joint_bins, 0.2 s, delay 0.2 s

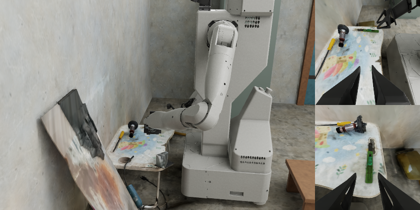R joints 26 -45 36 107 -44 -1 -38, 323 -233 60, 77 0 -64, 1 -100 2, 53. L joints 11 49 -55 -100 15 7 36, 374 65 126, 7 -79 -61, -100 -9 0, 29. Camera 94 1791 935, 14 -93 -34, -99 -15 0

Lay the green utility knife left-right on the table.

132 132 123 127 130 128 129 154 128 128 128 128 128 128 128 85
